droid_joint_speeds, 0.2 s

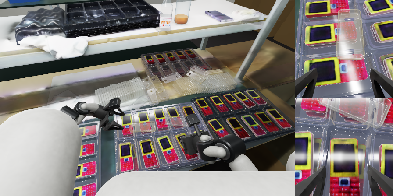R joints 33 34 -11 -149 23 68 14, 373 -118 71, 54 19 -82, 31 -95 -1, 60. L joints 2 48 -7 -101 3 -3 -74, 467 180 84, 4 -76 -65, -100 -5 -1, 75. Torso joints 679. Base. Camera 65 59 652, 70 0 -72, 0 -100 0

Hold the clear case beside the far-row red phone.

[0.00, 0.00, 0.00, 0.00, 0.00, 0.00, 0.00, 0.32, 0.00, 0.00, 0.00, 0.00, 0.00, 0.00, 0.00, 0.17, 0.000, -0.037, 0.001, 0.00]
